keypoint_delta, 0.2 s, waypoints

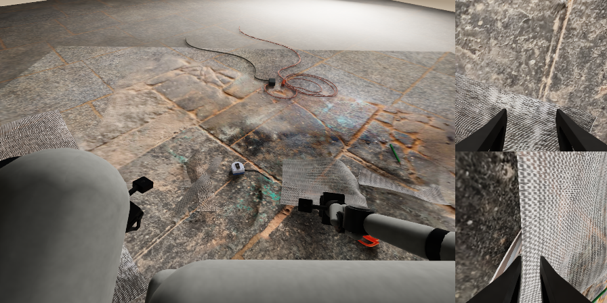R 353 705 415, 8 82 57, 12 -57 81, 17. L -273 623 309, 5 100 7, 84 0 -54, 45. Base. Camera 755, 1 72 70, 100 -2 0

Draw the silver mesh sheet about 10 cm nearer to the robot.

R510501488494496503491502496 L500500500504500498496500503 B500500500
